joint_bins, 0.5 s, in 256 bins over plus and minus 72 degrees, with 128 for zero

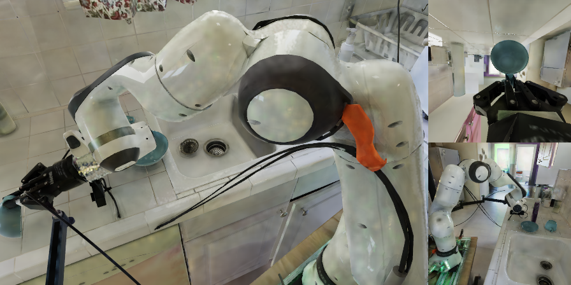R joints 31 26 6 -110 117 130 -144, 526 557 126, 16 97 -20, -99 15 -4, 10. Camera -20 378 659, 58 -41 -71, -58 -81 0

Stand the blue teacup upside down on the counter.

127 131 128 126 129 125 124 0
